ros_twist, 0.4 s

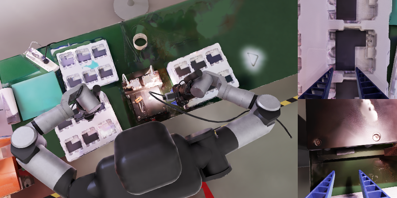R 248 -230 75, 3 48 -88, 100 -7 -1, 45. L 330 242 103, -6 37 -93, 99 13 -1, 44. Camera 132 -55 1176, 14 -5 -99, -34 -94 0

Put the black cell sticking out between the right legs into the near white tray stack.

right_twist: {linear: {x: 0.000, y: 0.000, z: 0.000}, angular: {x: 0.00, y: 0.00, z: 0.00}}
right_gripper: {position: 0.045}
left_twist: {linear: {x: 0.004, y: 0.006, z: 0.124}, angular: {x: 0.01, y: 0.00, z: -0.16}}
left_gripper: {position: 0.044}
